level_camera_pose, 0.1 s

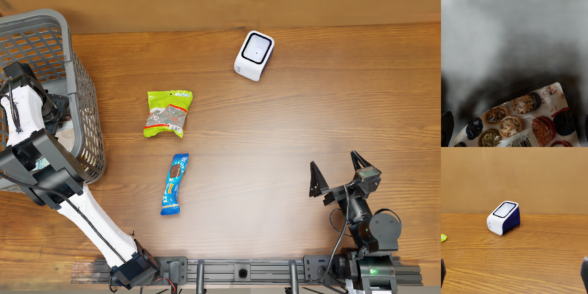R 240 718 210, -28 3 96, 96 10 27, 102. L -513 856 368, -23 97 5, 15 -1 99, 95. Camera 904, -3 95 33, 100 3 0
R560680302472503596596510527102 L372714342477597505515499599095

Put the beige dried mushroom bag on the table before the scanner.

L372715342477597507516496599096
